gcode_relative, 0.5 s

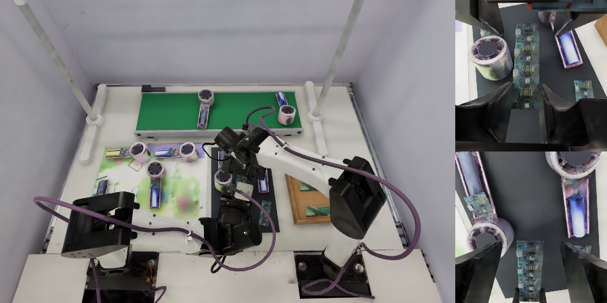R 271 -47 96, 43 -9 -90, -19 -98 0, 69. L 184 -29 89, 94 -19 -30, -20 -98 -2, 28. Camera -113 9 851, 52 0 -86, 2 -100 2

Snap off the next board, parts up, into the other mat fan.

T1 G91 G1 X-0.1 Y0.6 Z-0.1 A0.2 B-0.3 C0.1 S16.1
T2 G91 G1 X-0.2 Y-0.7 Z-0.1 A-0.1 B0.1 C-0.1 S0.0
